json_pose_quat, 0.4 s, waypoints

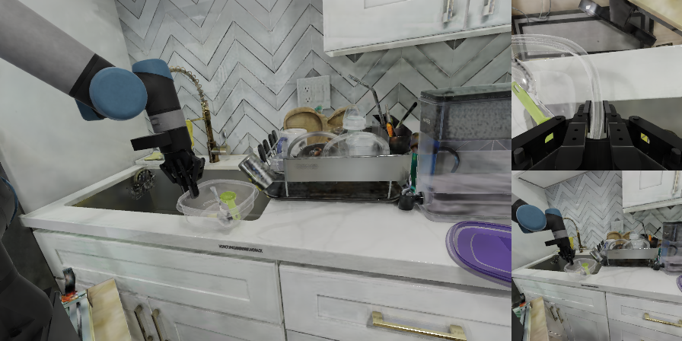R 367 128 84, 6 -10 -99, -53 84 -12, 13. Camera 221 -457 321, 47 81 -33, 84 -54 -12
{"arm": {"position": [0.367, 0.128, 0.084], "rotation": [0.015, -0.277, 0.959, -0.057], "gripper": 0.013}}

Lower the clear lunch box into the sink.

{"arm": {"position": [0.335, 0.271, 0.083], "rotation": [0.019, -0.307, 0.950, -0.060], "gripper": 0.000}}
